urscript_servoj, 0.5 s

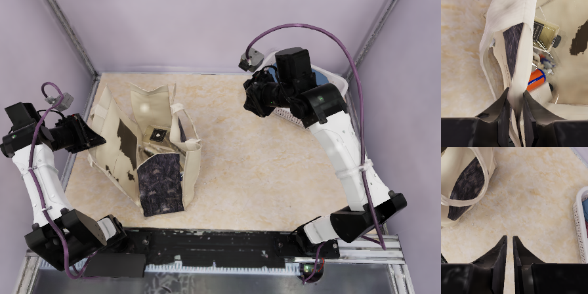R joints 27 82 102 -56 -19 -16, 310 -99 360, 51 64 -57, 78 -62 1, 9. L joints 34 67 70 -64 43 12, 255 340 252, 67 -37 -64, -3 -88 48, 12. Camera -159 -41 965, 48 2 -88, 2 -100 -1
servoj([0.4767, 1.4326, 1.7836, -0.9837, -0.3287, -0.2816]) # right
rq_move(229) # right
servoj([0.5883, 1.1727, 1.2277, -1.1106, 0.7527, 0.2047]) # left
rq_move(219) # left

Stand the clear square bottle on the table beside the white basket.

servoj([0.6819, 1.5235, 1.7873, -0.8330, -0.2194, -0.1632]) # right
rq_move(232) # right
rq_move(255) # left
